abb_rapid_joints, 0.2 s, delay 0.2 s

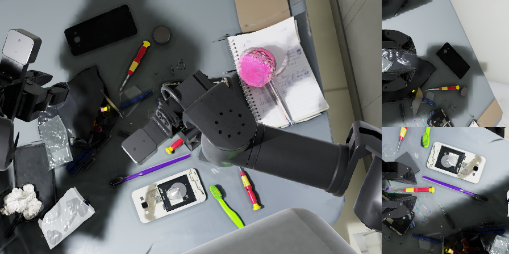R joints -41 -13 71 -88 47 33 88, 378 28 43, -3 6 -100, 84 54 1, 25. L joints -21 40 -19 -105 19 73 -29, 509 264 101, 42 -30 -86, -58 -82 0, 27. Camera 155 42 1146, 21 -3 -98, -14 -99 0
T_ROB_R: MoveAbsJ [-41.1,-12.5,70.7,-88.5,46.9,33.2,87.6], vmax, fine, tool0;
T_ROB_R: g_MoveTo 25.3;
T_ROB_L: MoveAbsJ [-21.4,40.2,-19.2,-104.8,19.0,72.7,-29.1], vmax, fine, tool0;
T_ROB_L: g_MoveTo 26.9;

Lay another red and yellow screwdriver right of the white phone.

T_ROB_R: MoveAbsJ [-42.3,-11.8,74.5,-84.1,42.6,33.0,82.1], vmax, fine, tool0;
T_ROB_R: g_MoveTo 23.9;
T_ROB_L: g_MoveTo 25.6;
